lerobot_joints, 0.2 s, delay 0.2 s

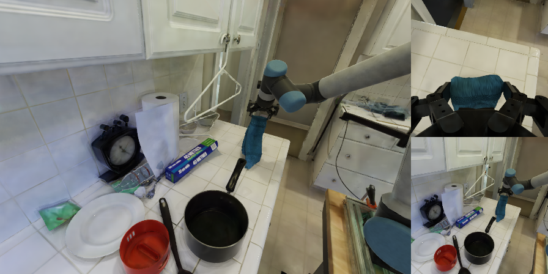R joints -218 -75 111 -151 -108 33, 524 -333 184, 13 -48 -87, -97 -26 0, 75. Camera 387 527 530, 39 -77 -51, -87 -48 7
{"j1.pos": -217.8, "j2.pos": -74.8, "j3.pos": 110.8, "j4.pos": -150.8, "j5.pos": -107.6, "j6.pos": 33.1, "grip.pos": 89}

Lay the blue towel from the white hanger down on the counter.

{"j1.pos": -219.3, "j2.pos": -71.7, "j3.pos": 109.2, "j4.pos": -151.2, "j5.pos": -106.1, "j6.pos": 32.2, "grip.pos": 43}
